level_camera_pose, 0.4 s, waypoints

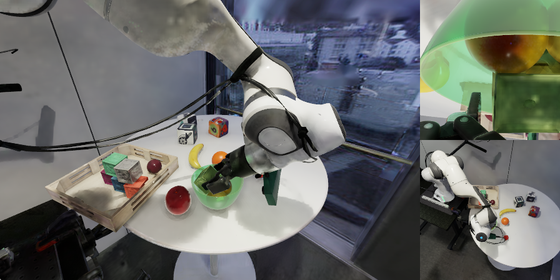R -2 349 408, -63 68 37, -42 10 -90, 80. Camera 429, 0 48 88, 100 1 0
R500587352437568537458510410080

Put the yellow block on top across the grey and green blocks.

R495592355439568541456514411076
